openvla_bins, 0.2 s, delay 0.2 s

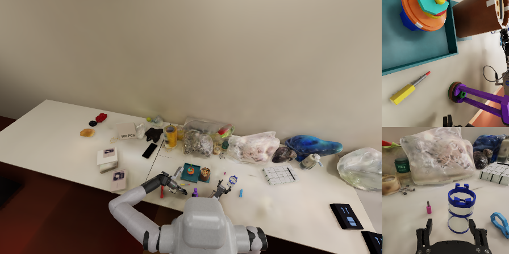R 288 473 1185, 64 -40 65, 75 52 -41, 70. L -38 537 1153, 60 65 46, 71 -17 -68, 0. Camera 1269, 2 -65 -76

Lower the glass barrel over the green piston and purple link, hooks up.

132 129 127 126 132 135 254 128 128 128 128 128 128 0
